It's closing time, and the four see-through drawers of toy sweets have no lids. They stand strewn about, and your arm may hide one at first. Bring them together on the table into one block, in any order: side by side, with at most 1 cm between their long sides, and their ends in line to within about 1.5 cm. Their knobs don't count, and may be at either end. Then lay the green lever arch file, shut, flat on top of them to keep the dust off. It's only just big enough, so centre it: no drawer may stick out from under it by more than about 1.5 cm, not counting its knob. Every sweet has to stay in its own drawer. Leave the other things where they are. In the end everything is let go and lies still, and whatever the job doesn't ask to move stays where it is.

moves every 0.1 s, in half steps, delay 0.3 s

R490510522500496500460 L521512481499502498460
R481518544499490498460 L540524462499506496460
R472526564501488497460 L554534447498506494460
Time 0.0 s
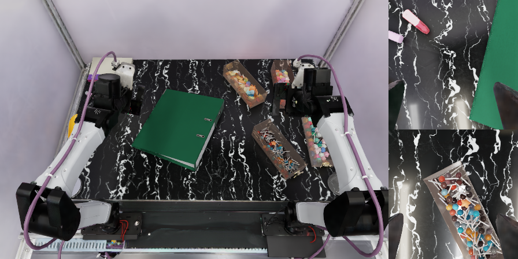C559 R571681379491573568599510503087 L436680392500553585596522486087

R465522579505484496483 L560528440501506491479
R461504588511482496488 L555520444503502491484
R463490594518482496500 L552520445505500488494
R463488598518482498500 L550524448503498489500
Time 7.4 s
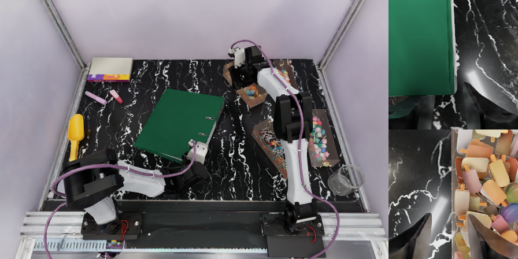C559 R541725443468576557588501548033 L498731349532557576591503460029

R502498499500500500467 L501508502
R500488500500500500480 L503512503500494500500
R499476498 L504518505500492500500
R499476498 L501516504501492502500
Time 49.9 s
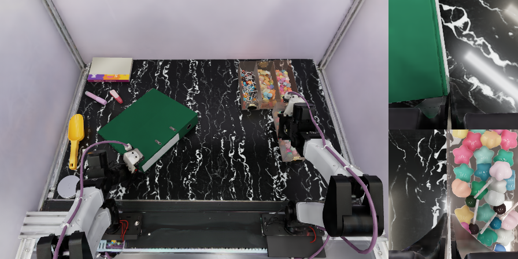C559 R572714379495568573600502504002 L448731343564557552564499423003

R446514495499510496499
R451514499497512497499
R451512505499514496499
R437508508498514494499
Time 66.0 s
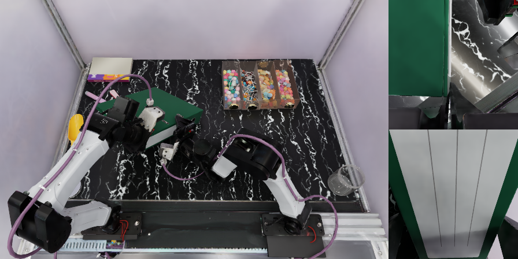C559 R473713382426500567531411534086 L454698352531588534574500432002

R499502504
hold
hold
hold
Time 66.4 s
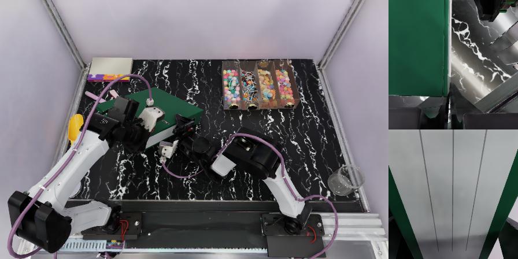C559 R473713383427501568530411534086 L454698352531588534574500432002

hold
R501496502500500500460
R499494503500500500460
R499494503500500500460
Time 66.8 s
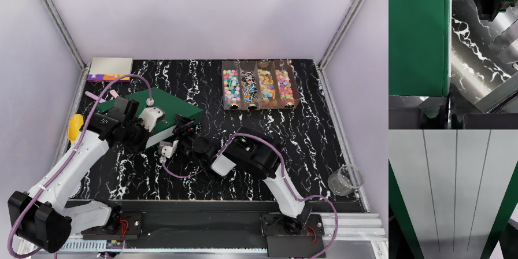C559 R473713383427501568530411534086 L454698352531588534574500432002

R498500501497500499460
R498500501498500501460
R498500501498500501460
hold
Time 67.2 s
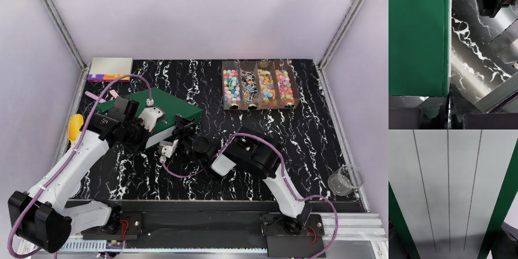C559 R473712384427500568531411533068 L454698352531589534574500432002

hold
L503498501500500500515
L501500502500498500515
L503500501499498498513
R500494500 L502500499
R500490500498500507490
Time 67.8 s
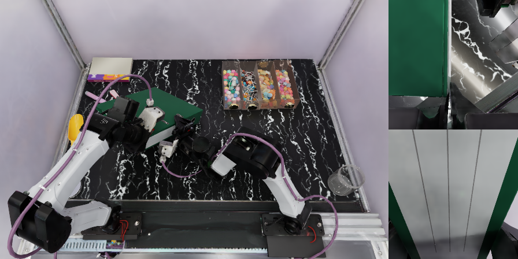C559 R473713384427502568529410533068 L454698352531589534573501432015

R499490498498500507490
R499490498498500507490
R499490498498500507490 L494490494
R499492498498500507490 L487480485
R499492498498500507490 L477462474
R500492500498500507490 L469446462
R500476500503500501490 L461430458
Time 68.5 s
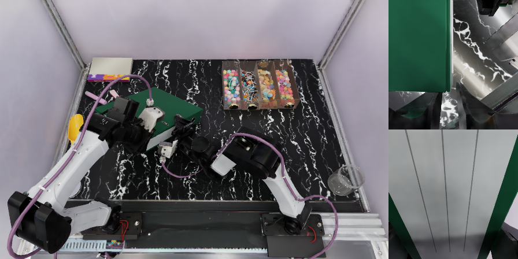C559 R473714384427503568528410533068 L454698352532588535573501432015

R500464500508500498490 L457424453498500501500
R499460498509500495490 L463442457494500502500
R502454499515502489490 L450456462496492499500
R504446501524502482490 L435464469495486497500
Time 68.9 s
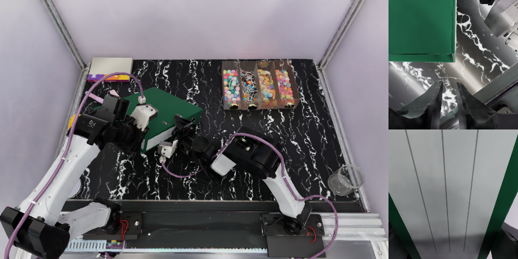C559 R473713384427503568528410534068 L449687349532586539575502434015

R503442501527500481490 L435472475497484497500
R504438501531500479490 L443468479501486496500
R504432501536500482490 L456472481500492494500
R507430502537502484490 L461476483500492494500
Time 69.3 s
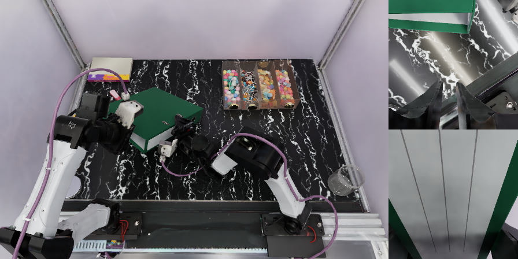C559 R474714384428507569524409534068 L439680346528585544582502443015

R507426502537502486490 L466478486500494494500
R508422504536502488490 L477482487500498494500
R510416505540504487490 L491486486
R513408506543504484490 L501492489499506496500
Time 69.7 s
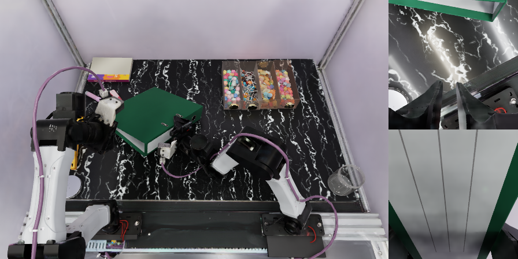C559 R473714384427510567516406531068 L431677345526584548587502451015

R513404506548504484490 L508496491497508497500
R515398508549504484490 L508496491497506497500
R515392508552504485490 L506496492
R516384510554504486490 L506496494
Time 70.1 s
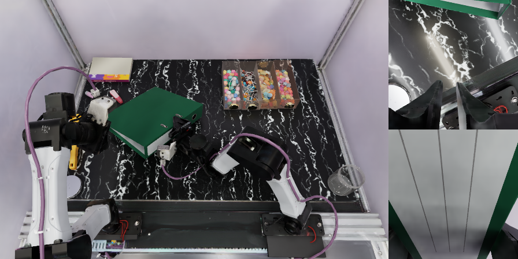C559 R474715384427514567507404527068 L429675344526583549588501452015

R514382510550506492490 L504496494
R512382511546506500490
R512382511544506505490
R510382511543506509490
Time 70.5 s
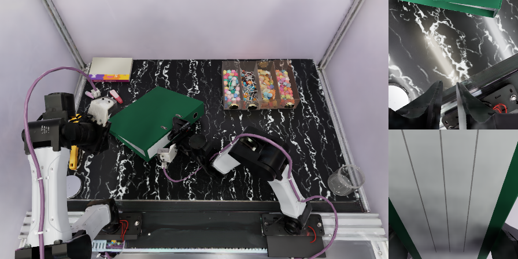C559 R475715383428518567496402521068 L430675344528583549587500450015

R509380510541506510490
R509380510542506512490
R508384510540504512490
R505396509535502512490
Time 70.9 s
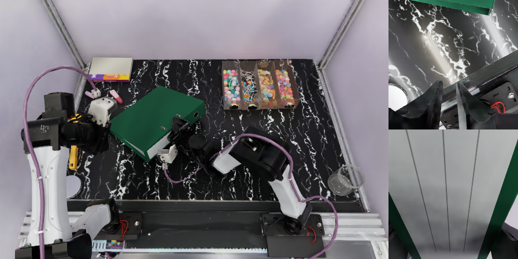C559 R475715384428518567493402519068 L430675343528583547586499450015

R502418506529500512490
R499444503522500510490
R495466497516498505490
R495484497509498503490
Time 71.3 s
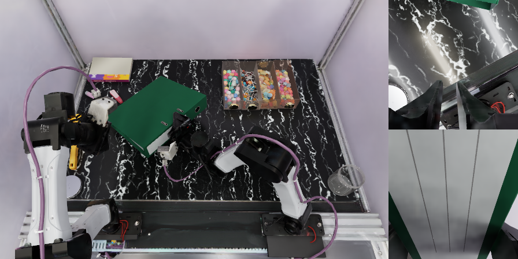C559 R476705385429510570496401509068 L430675343528583547586499450015

R494492496505498503490
R495498497
R495500497
R495500497
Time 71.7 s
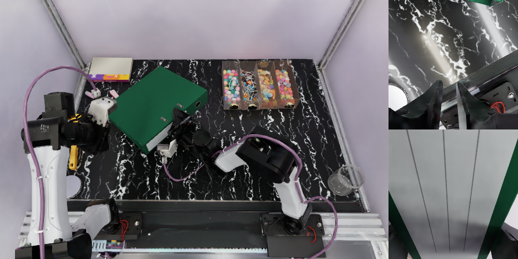C559 R476701386429504571497400503068 L430675343528583547586499450015

R495500497
R497500497
hold
R517498507501504504490
R538498515501510504490
R565498525501516504490
R587494535501522504490
R579484535502522506490
R584468538505524509490
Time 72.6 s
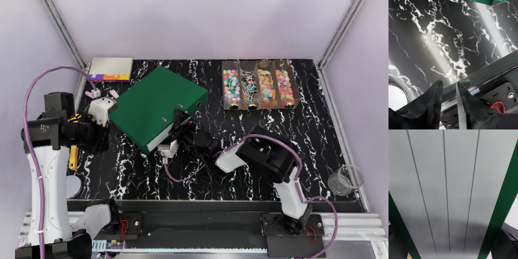C559 R479702385430505571496400503068 L430675343528583547586499450015

R583452536508524512490
R577446530511522513490
R585446533511524513490
R592450537511526513490
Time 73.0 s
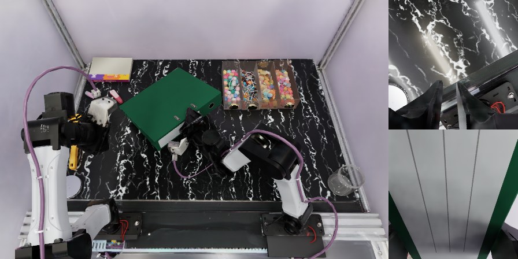C559 R491707391438509578493400506068 L430675343528583547586499450015

R586456533508524510490
R591460533508526510490
R593462533508526510490
R585464529508524510490
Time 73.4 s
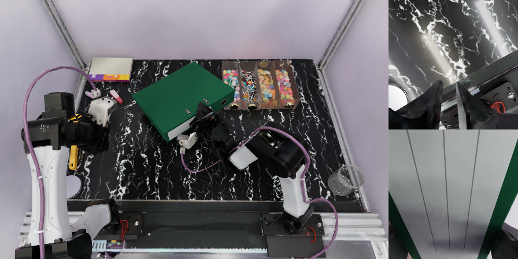C559 R503705396447507584495400505068 L430675343528583547586499450015

R589466528507524508490
R593468528507526508490
R586468525507524508490
R590468525509524510490
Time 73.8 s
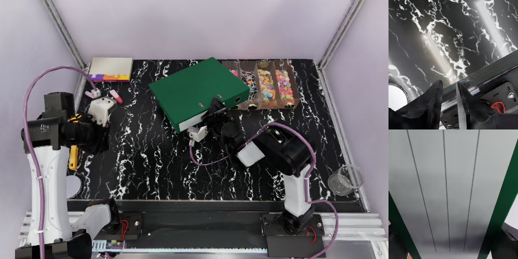C559 R515704401457506590496400505068 L430675343528583547586499450015

R593470522509526510490
R586472518509522508490
R590474519507524508490
R593474520509524508490
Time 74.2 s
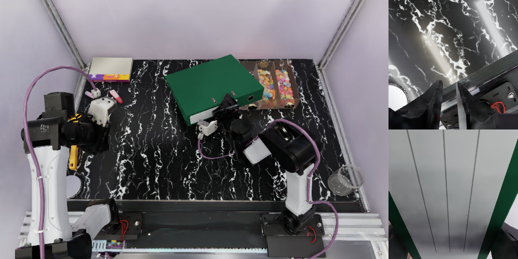C559 R528704405467506594497400505068 L430675343528583547586499450015

R587474516509522508490
R592474516509524508490
R592476516509524508490
R585478514508522506490
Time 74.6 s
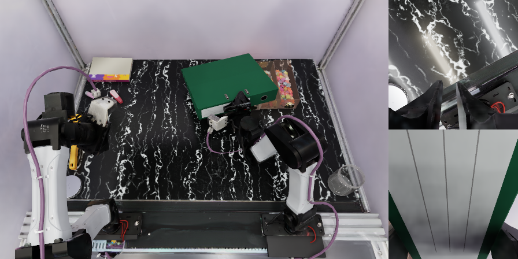C559 R541704409478505597498400505068 L430675343528583547586499450015

R580482514506520506490
R571484512506518506490
R560486510506516506490
R551488509506514506490
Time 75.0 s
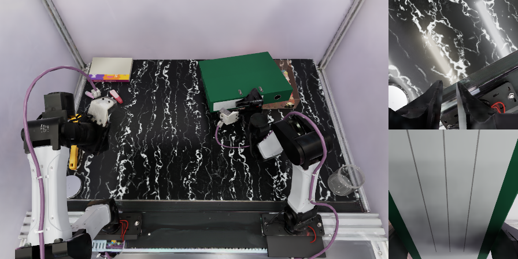C559 R554704412489504599499400504068 L430675343528583547586499450015

R536488507506510506490
R530488507506508506490
R528488508506508504490
R528488508506508504490
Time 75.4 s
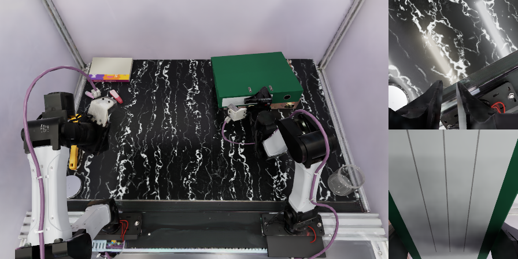C559 R562704413495504600500400504068 L430675343528583547586499450015

R528488508506508504490
R528490510506508504490
R526490510506508504490
R524490509506506504490
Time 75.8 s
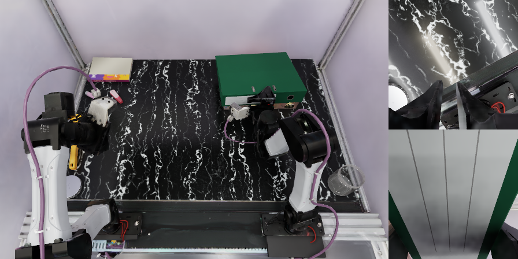C559 R565704413498504600500400504068 L430675343528583547586499450016

R518490509506506504490
R511490509506504504490
R507490508506502504490
R507490508508502504490
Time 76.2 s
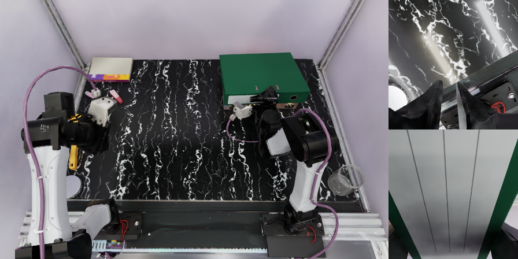C559 R568704414500504600500400504068 L430675343528583547586499450016

R507490508508502504490
R505490509508502504490
R502488508508502504490
R500482506508502504490
R499480504508500504490
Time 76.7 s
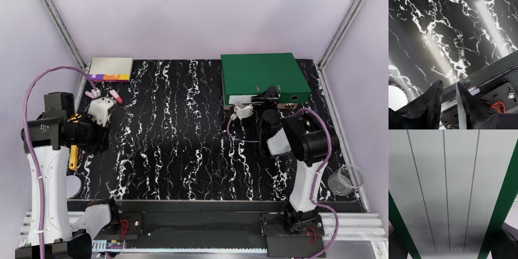C559 R568704414501504600500400504068 L430675343528583547586499450016

R501482502507500502490
R502484499507500502490
R501486497506500500490
R501486497506500500490
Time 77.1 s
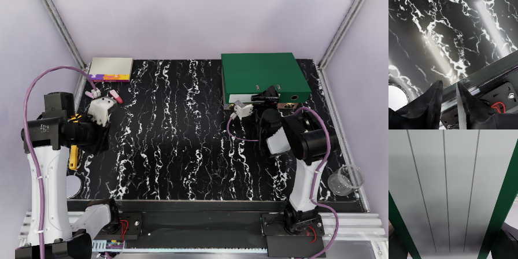C559 R568704415501503600502400503068 L430675343528583547586499450016

R502494499506502500490
R502504499508502499490
R502512499508502499490
R502516499511502501490
R502504499511502501490
R502490499513502502490
R501492497511502501490
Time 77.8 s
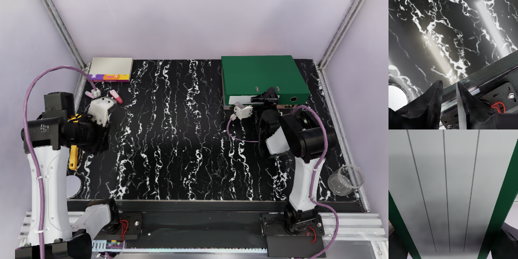C559 R569709415502507600501400507068 L430675343528583547586499450016

R503498495509502501490
R503502495507502502490
R503506495504500501490
R503506495
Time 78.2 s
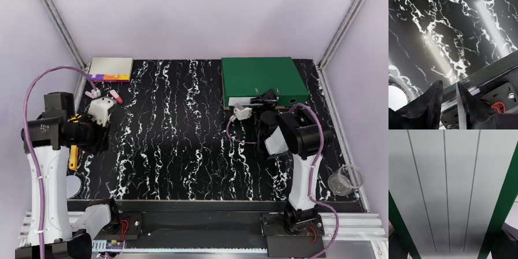C559 R569710415502505600501400505068 L430675343528583547586499450016

R501506496
R501506496
R501504496
R503504495
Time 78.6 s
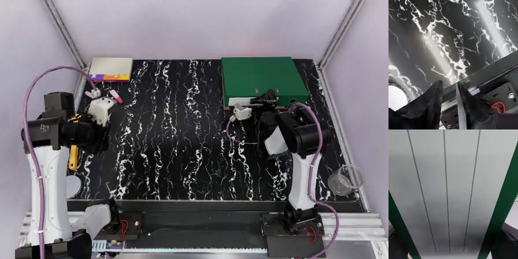C559 R569710415502505600501400505068 L430675343528583547586499450016

R503504495
R503502495
R501502496
R501500496
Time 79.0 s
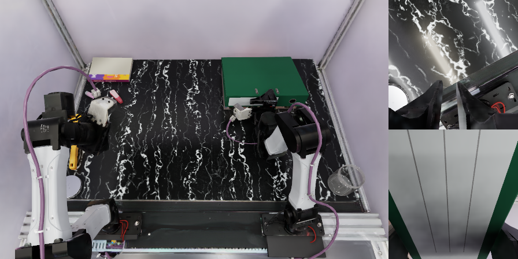C559 R569711416502504600501400504068 L430675343528583547586499450016

R501500496
R501498496
R501498496
R501498496
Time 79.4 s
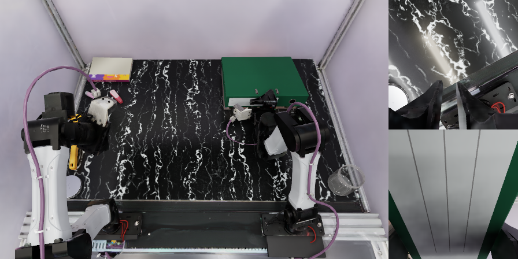C559 R569711415502504600501400504068 L430675343528583547586499450016

R501500496501500502521
R501502496501500502521
R502506487498500501520
R501514477
R500524462489500499500
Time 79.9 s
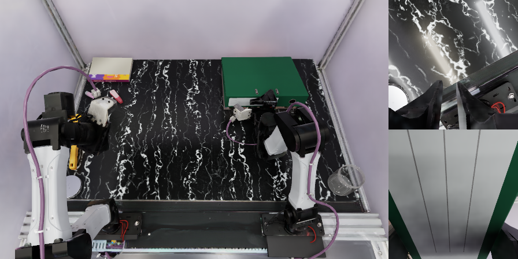C559 R569710415502503600501400503085 L430675343528583547586499450016

R499522452487500500500
R496506436485500501500
R496488430484502503500
R493484446486500502500
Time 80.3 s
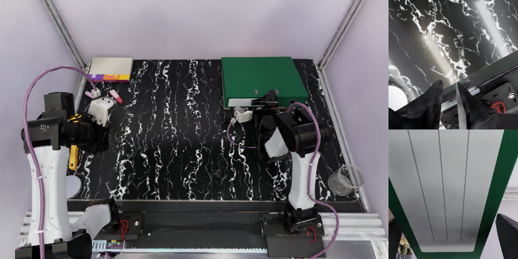C559 R570713410503506600501400506087 L430675343528583547586499450016

R491488453471500501500
R493512452447500498500
R495530439422500494500
R494542430409498492500
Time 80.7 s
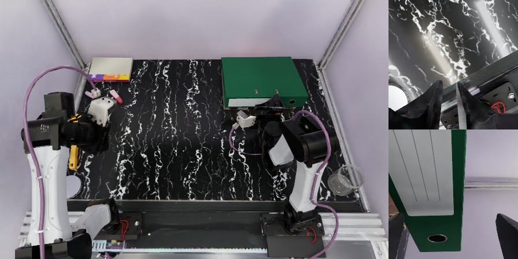C559 R570702403503499600504400499087 L430675343528583547586499450016

R495586441408498488500
R497608451412498487500
R496600455422498487500
R496590461437498489500
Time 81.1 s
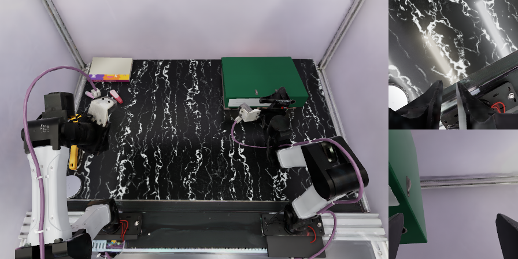C559 R570691399503506600507400506087 L430675343528583547586499450016

R496590468446498490500
R495594472450498489500
R494584475457498491500
R494574477461498492500
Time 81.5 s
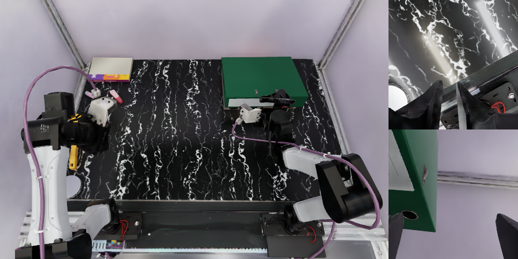C559 R570693397503521598506402520087 L430675343528583547586499450016

R493568479464498493500
R498564480465498490500
R502560480468500492500
R506558479470500491500
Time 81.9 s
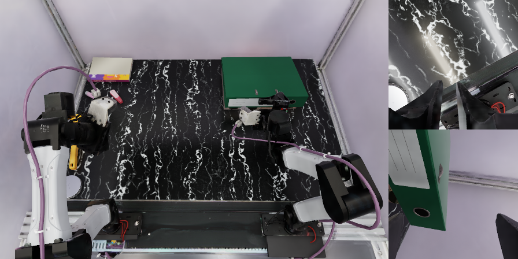C559 R569696396502526597506403525087 L430675343528583547586499450016

R506554479474500492500
R505546484479500492500
R504536486483500493500
R505528488485500494500
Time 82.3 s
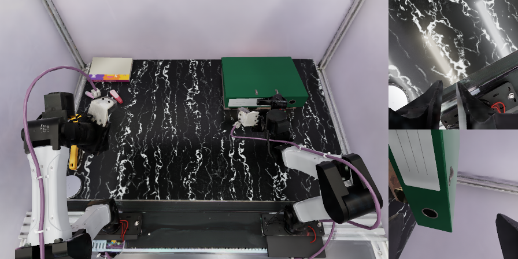C559 R569699395503532595504405531087 L430675343528583547586499450016

R503522491488500495500
R504514494493500498500
R501504497
hold
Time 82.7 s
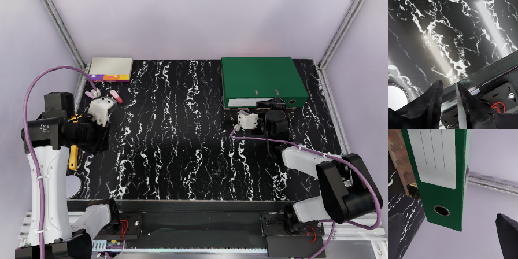C559 R569703394503538593502407538087 L430675343528583547586499450016

R501496502
R501496502
R501496502
R501496502
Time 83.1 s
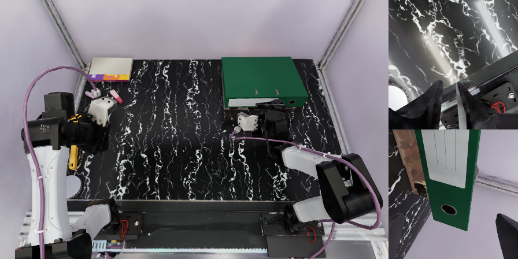C559 R569704393503539592502408539087 L430675343528583547586499450016

R501496502
R501496502
R501496502
R498496501
R498496501
R498496501
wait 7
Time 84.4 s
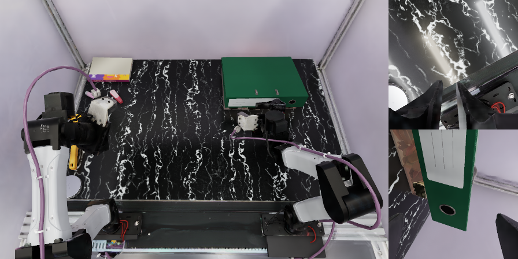C559 R569704393503539592502408539087 L430675343528583547586499450016

hold
hold
hold
hold
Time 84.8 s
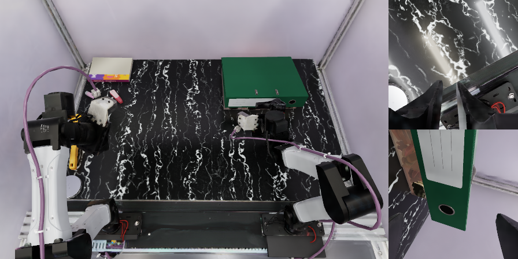C559 R569704393503539592502408538087 L430675343528583547586499450016

done
